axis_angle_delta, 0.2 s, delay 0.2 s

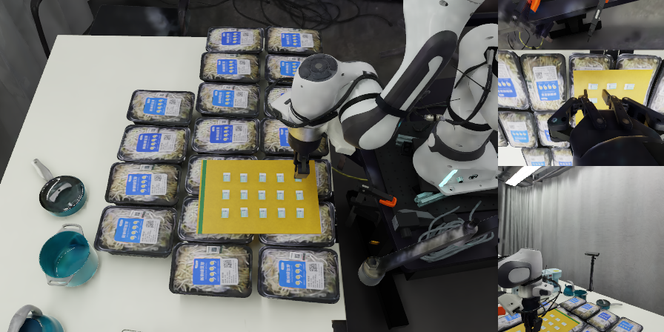R 385 72 119, 1 0 -100, -3 100 0, 40. Camera 485 667 1036, 2 -54 -84, -100 -4 0

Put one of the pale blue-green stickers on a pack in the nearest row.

position: -0.6 -0.1 -2.9; rotation: -0.02 0.67 0.74 0.8; gripper: 4.1
